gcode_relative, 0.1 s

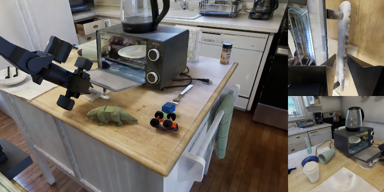R 352 -34 47, 71 -6 -70, -70 6 -71, 20. Camera -68 -550 405, 71 46 -53, 52 -85 -4

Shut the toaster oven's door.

G91 G1 X1.4 Y-0.1 Z5.3 A0.2 B0.8 C0.0 S21.2
